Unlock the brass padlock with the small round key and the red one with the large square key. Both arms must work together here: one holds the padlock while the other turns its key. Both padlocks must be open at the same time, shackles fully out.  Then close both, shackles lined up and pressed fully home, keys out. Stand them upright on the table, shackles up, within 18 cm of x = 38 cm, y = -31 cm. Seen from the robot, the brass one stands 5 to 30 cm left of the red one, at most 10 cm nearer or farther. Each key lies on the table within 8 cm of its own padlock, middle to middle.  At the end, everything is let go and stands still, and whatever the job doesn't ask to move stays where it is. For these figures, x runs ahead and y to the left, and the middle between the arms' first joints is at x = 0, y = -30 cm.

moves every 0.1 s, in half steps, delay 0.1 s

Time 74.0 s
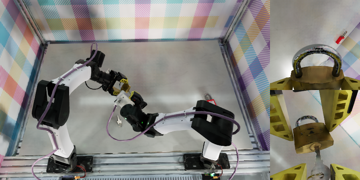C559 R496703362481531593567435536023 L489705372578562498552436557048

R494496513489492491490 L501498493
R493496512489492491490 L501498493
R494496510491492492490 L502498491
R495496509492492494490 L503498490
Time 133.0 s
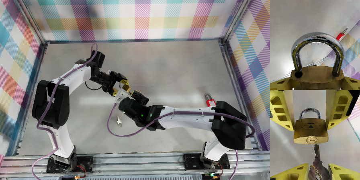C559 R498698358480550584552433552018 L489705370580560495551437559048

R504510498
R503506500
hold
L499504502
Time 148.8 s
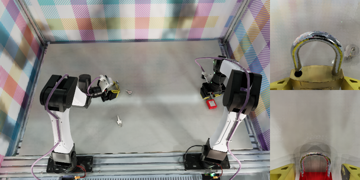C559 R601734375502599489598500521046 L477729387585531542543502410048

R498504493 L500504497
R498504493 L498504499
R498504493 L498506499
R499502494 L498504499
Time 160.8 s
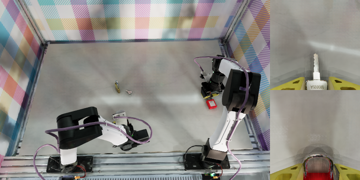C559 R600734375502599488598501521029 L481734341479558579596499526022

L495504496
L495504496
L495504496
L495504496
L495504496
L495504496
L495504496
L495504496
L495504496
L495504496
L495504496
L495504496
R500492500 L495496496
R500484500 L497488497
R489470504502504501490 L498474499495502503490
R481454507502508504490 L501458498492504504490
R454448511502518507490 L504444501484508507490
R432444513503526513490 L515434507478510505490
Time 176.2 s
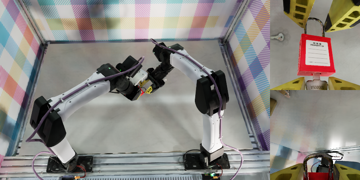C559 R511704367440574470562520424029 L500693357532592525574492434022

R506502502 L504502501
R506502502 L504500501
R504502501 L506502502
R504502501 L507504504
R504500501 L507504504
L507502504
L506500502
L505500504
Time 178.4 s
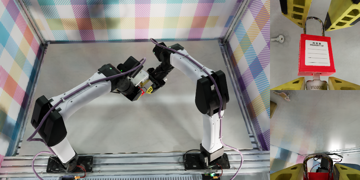C559 R512704368442576471563520425029 L501693357530592526572496430022

L502500504530526530490
L501502506534530534490
L501500506536532535490
L499502507536532535490
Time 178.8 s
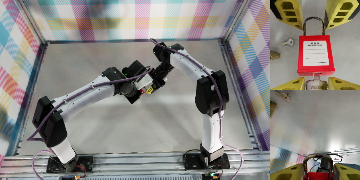C559 R512704368442576471563520425029 L501693357521591535562515423022

L499504507536532535490
L499506507536532535490
L499506507536532535490
L498506509536532535490
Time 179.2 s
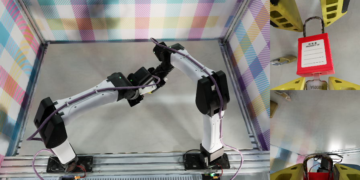C559 R512704368442576472563520425029 L501693357512587547545537419022

R496502499 L496504507536532535490
R494500498 L495502506535532537490
R491500495 L493502505535532537490
R491500495 L493502505535532537490
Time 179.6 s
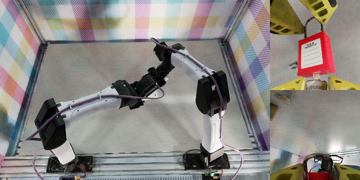C559 R513704368442577473562519424029 L502693357506580560524557421022

R491500495 L492502504535532537490
R490500494496496505490 L492500504535532537490
R491500492496496505490 L492500504533532535490
R491500492496496505490 L493500502532534537490
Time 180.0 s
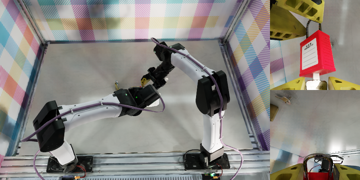C559 R513704368442577473562519424029 L502694357503569572501572431022

R491498492496496505490 L494500501532534537490
R491500492496496505490 L494500501530534538490
R491498492496496505490 L494500501530532538490
R491500492496496505490 L494500501519524527490
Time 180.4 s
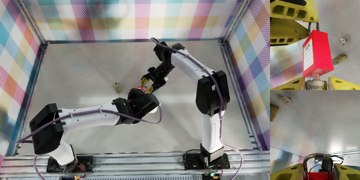C559 R513704369442577473562520424029 L502694357505556583477581446022

R491500490496496505490 L494498501510516516490
R491500490496496505490 L496498499502510510490
R489500488495496503490 L494500498501508506490
R490500487495496503490 L493500496499506504490
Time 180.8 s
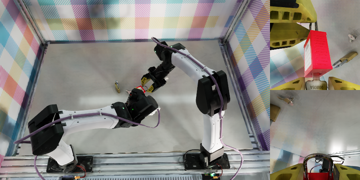C559 R513704369442577474561520424029 L502694358506551586467582454022

R490500487495496503490 L494502495
R490500487495496503490 L494502495
R489500485495494503490 L494502495
R490500487495494503490 L494502495
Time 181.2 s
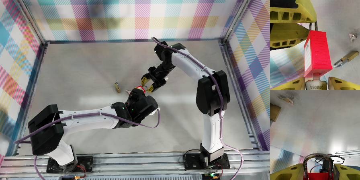C559 R513704369442577474561521424029 L502694358506550586466582454022

R490500487495496503490 L494502495
R490500487495496503490 L494502495
R490500487495494503490 L494502495
R490500487495494503490 L494502495
R490500487495496503490 L494502495497504500540
R490500487495496503490 L494502495497504500540
R495506493 L488502495496502502526
R519526521506502490490 L480506493496500507500
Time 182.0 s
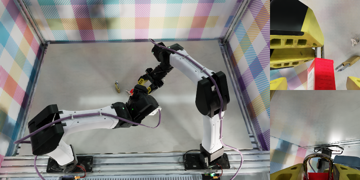C559 R508700364437570467563521425029 L504693358509550586467583455060

R529536534508506484490 L478504495496498507500
R529536534508506484490 L478500495498498506500
R524536530508504484490 L481496497
R518534523507502485490 L486494498
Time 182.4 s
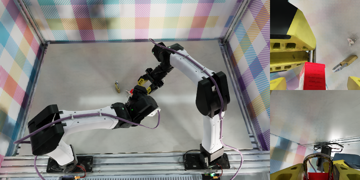C559 R509699364437570467562521425029 L503695358509552585465582454061

R510530516506500487490 L491494498
R507524514505500491490 L500500500506504505500
R503516513505500494490 L507504501511510509500
R499506510 L513504503515514510500
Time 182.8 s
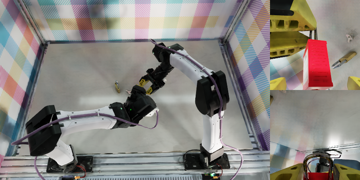C559 R511703366441574469563519425029 L501695357508552585463580454061

R498500506 L520496507522516508500
R496498505 L529486509525518505500
R496496502 L531482510526518503500
R497496500 L532478511527518502500
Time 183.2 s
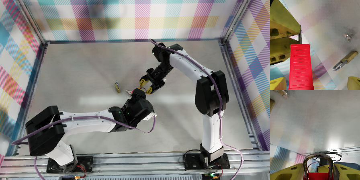C559 R511704367442575470563520425029 L502699357511548587451579463061

R497496500 L531480510527518502500
R497496500 L528478507521512499500
R498498499 L523476506517506496500
R498498499 L522476505514502493500
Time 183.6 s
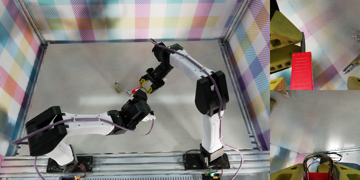C559 R511703367441575471563520425029 L503699358516543589445579472061

L517484504509500495500
L513488503507500495500
L513492500507500495500
L513494500505500494500
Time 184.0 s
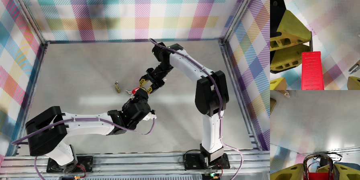C559 R511703367441575471563520425029 L504697359517540590446580475061

L510498501
L506504499
L503508500
L500506500
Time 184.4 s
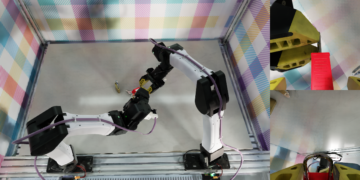C559 R511703367441575471563520425029 L506696359518537591448582477061

L500504500
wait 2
L497502495
L495502488
L493502489
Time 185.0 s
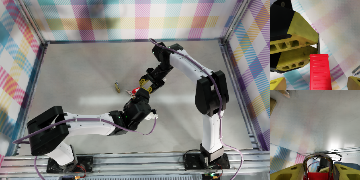C559 R511703367441575471563520425029 L506696359518537591448582477061

L494500492
L493494496
L494494498
L494494498
L494494498
L494494498
L494494498
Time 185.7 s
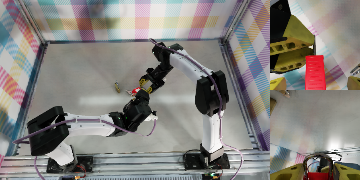C559 R511703367441575471563520425029 L506697358518538591447581477061

L497494497
hold
hold
hold
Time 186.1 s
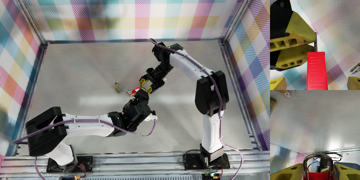C559 R511703367441575471563520425029 L505696357518538591448582476061

hold
hold
L500498500502502501493
L500496500503502500493
L500496500503502500486
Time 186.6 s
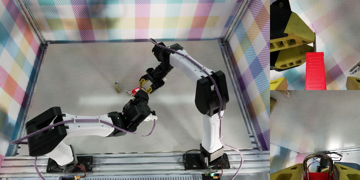C559 R511703367441575470563520425029 L505697357518538591448582476057

L502494501503502500486
L504492501503502500486
L504492501503502500486
L504492501501502498486
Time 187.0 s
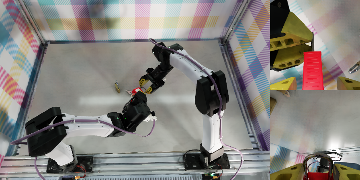C559 R511703367441575470563520425029 L504697357518538591447581476037

L503494500501502498486
L502496501501500498486
L502500501500500500486
L503500500500500500488
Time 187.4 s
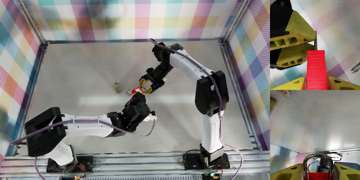C559 R511703367441575470563520425029 L505696357518537591447582477020

L503500500500500500493
L500498497500500500493
L495496493500500500493
L492494491
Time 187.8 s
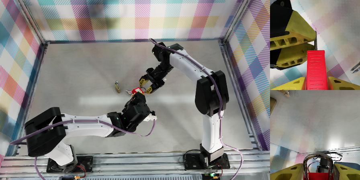C559 R511703367441575470563520425029 L505696357518537591447582477020

L489490488
L487490487
L487490487
L489490488
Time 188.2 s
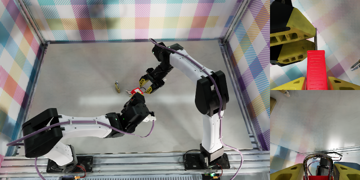C559 R511703367441575470563520425029 L504695356519537591447582478020

L491492490
L494494492
L492496494
R502504504 L494496495
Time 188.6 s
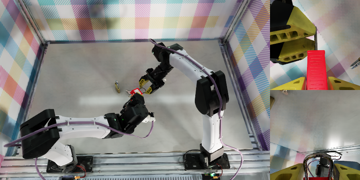C559 R510703366441575469563519425029 L503694355519537591446581478020

R502502504 L494496495
R502502504 L494496495
R502504504 L495496496
R503504505 L495498496
R505504507 L496498499
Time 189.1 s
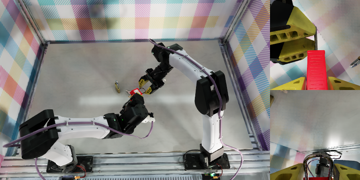C559 R510703366441574469564519425029 L503694354519537591446581478020

R505504507
R505504507
R505504507
R505504507
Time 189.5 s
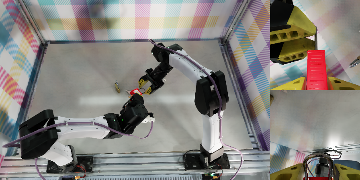C559 R510703366441574469564519425029 L502694354519537591447582478020

R506504505
R506504505 L503502505
R506504505 L509506510
R506504505 L513510516
R505504504 L519514521
R505502504 L522516524
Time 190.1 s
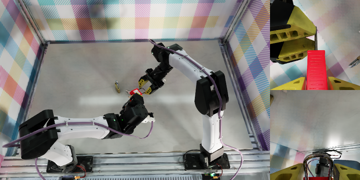C559 R510703366441574469564519425029 L502694354519537591447582477020

R503502503 L524518525
L516510516
L509506508
R497500497 L506504505
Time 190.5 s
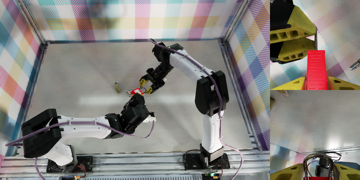C559 R511703366441575470564520426029 L503695355519536591449583478020

R496500499 L507506511494498498490
L510508513490494494490
L510508513486492491490
L510508513486490491490
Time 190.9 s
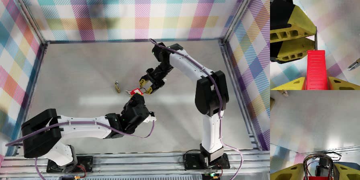C559 R511703366442575470564520426029 L503695355518538591452584475020

L511508512488492493490
L513508513490494494490
L513508513493498499490
L513508513497500503490
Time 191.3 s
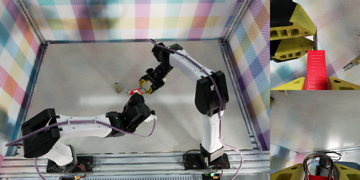C559 R510703366442575469564519426029 L503695355516541590456585470020

L514508514502504507490
L514508514504508511490
L515506513508512515490
L515506510513516519490
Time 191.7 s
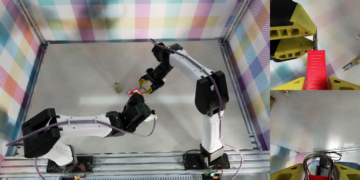C559 R510703366441575470564520426029 L503695355516540590456585470020

L515508510516518521490
R500502497 L514508509518518523490
R499500494 L514506509515518523490
R499500494 L514504509515518523490
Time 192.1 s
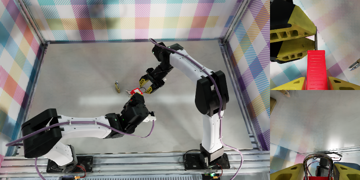C559 R511703367441575470564520426029 L503695355519536591449583478020

R498500496 L511506509512516520490
R498500496 L512506507510514516490
R499500494 L512506507505510512490
R499500494 L513506506504508508490
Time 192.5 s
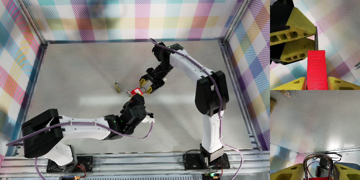C559 R511703367441575471564521426029 L503695356521533592444581484020

R499500494 L512506507499504504490
R499500494 L512506507494502501490
R498500496 L512506507491498495490
R498498496 L512506507486494491490
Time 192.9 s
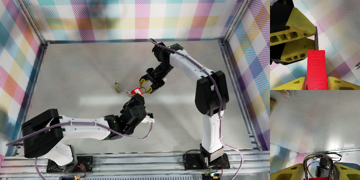C559 R511703367441575470564520426029 L503695355521533592444581484020

R498498496 L515508510488494493490
R498498496 L517510514493496496490
L518510515
L520510514
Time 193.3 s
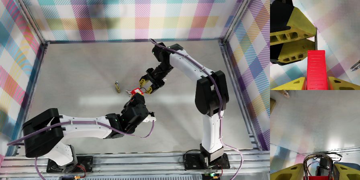C559 R511704367441575470564520425029 L504696356519536591448583479020

L517508511
L515508510
L514506509
L514506509
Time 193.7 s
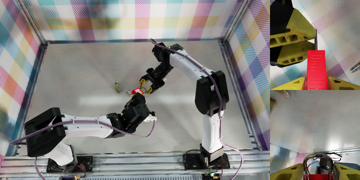C559 R511704367441575470564520425029 L504696356518536591448583478020

L514506509
L514506509
L512504507
L509502505
L506502502
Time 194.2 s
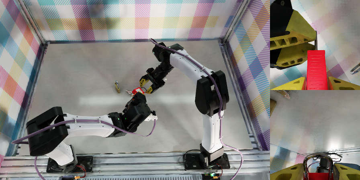C559 R511704367441576471563520425029 L505697357518536591448582477020

L506502499
R498498496 L506502499
R498498496 L506502499
R497498497 L503502500
R497496497
R497496497
R497496497 L503500500500502500540
R497496497 L503500500500502500540
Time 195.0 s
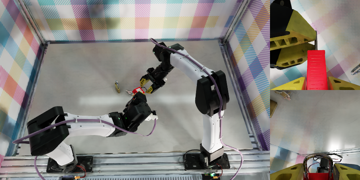C559 R511704368441576471563520425029 L506697358518537591447582478027

R497496497 L500500500498500499538
R498496499 L493500499500498500515
R498498499502496504490 L492500501500496500508
L492500501
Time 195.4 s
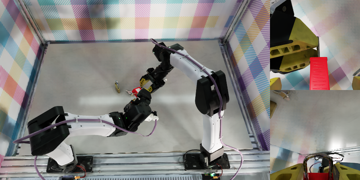C559 R511704367441575471562519423029 L507697358520537591447582478071

L492500501
L492500501
L492500501
L492500501
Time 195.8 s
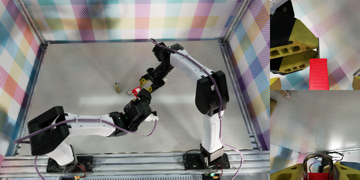C559 R511703367441575471562520424029 L507697358520537591447582478072

L493500499
L493500499
L491496495
L488492493
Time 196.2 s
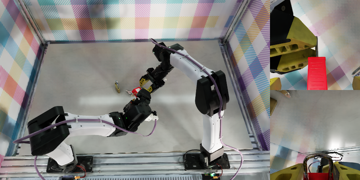C559 R511703367441575471563520425029 L506697358519537591447582478072

L486486488
L484482484
L481480482
L480486481
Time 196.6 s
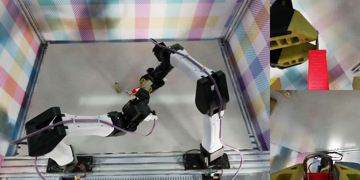C559 R511703367441575471563520425029 L505695357518537591448582477072

L480492478
L480498478
L484506479
L485510487498504506500
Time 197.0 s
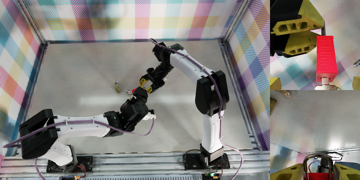C559 R511703367441575471563520425029 L503691356518536592449583477072

L484512494496504505500
L487512494497504503500
L488510495497506503500
L488510498496506505500
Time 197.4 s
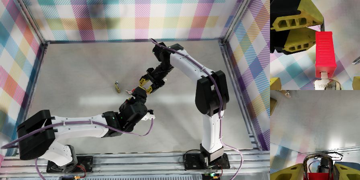C559 R511703367441575471563520425029 L501691356518536592449583477072

L490510499496506505500
L494510495496506505500
L498512493498508506500
L498510493498508506500
